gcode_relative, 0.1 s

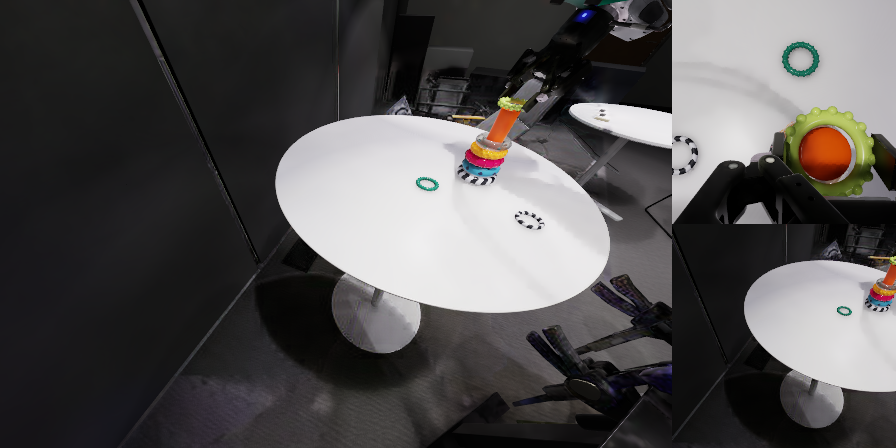R 664 -113 205, 9 49 -87, 98 -19 0, 65. Camera 348 501 364, 62 -30 -73, -43 -90 1

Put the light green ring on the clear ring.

G91 G1 X0.5 Y-0.2 Z-2.3 A0.0 B0.0 C0.0 S47.2
